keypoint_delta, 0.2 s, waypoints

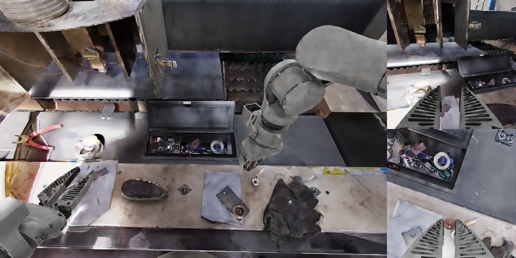R 177 560 258, 0 100 0, 96 0 28, 23. L -313 495 204, 22 34 91, 97 0 -24, 39. Camera 616, 0 81 59, 100 0 0

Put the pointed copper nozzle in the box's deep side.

R499498500504501503493501499 L500500500505500499496500501
